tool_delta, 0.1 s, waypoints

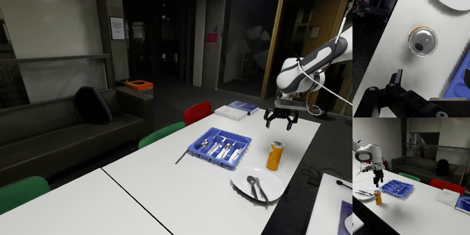R 516 420 845, 0 100 0, -97 0 24, 86. Camera 634, 0 39 92, 100 -1 0

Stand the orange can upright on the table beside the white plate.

R499502500500500500500
